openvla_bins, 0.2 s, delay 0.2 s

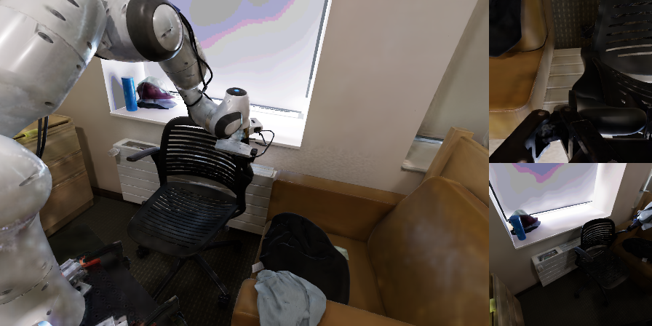R -12 1 1035, 4 69 72, -93 -24 28, 53. Camera 523, 8 -87 -48

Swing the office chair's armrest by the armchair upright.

131 122 132 120 126 131 36
